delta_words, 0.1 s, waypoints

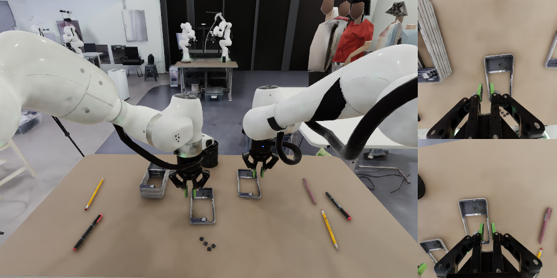R 193 541 751, 1 100 2, 100 0 -9, 19. L -64 535 631, -1 100 1, 100 0 4, 18. Camera 585, 0 46 89, 100 0 0

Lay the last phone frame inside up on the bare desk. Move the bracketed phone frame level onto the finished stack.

R right 2 up 2 near 1 ccw 1 close 1 L right 4 down 2 near 1 tipaway 0 open 1
